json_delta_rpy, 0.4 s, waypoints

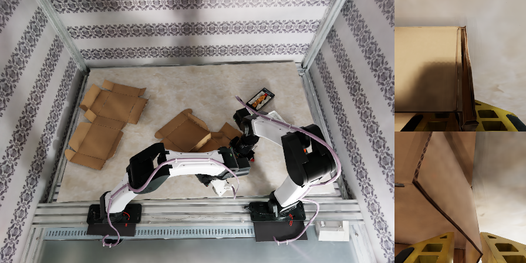R 194 -154 37, -23 33 -92, -72 -69 -7, 20. L 151 -32 36, 31 32 -90, -70 72 1, 5. Camera -169 -28 936, 49 2 -87, -1 -100 -2

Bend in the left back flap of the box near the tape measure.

{"right": {"position": {"x": 4.0, "y": -20.3, "z": 65.4}, "rotation": {"roll": 0.5, "pitch": -3.4, "yaw": 6.4}}, "left": {"rotation": {"roll": 0.0, "pitch": -0.2, "yaw": 0.1}, "grip": 0.00}}
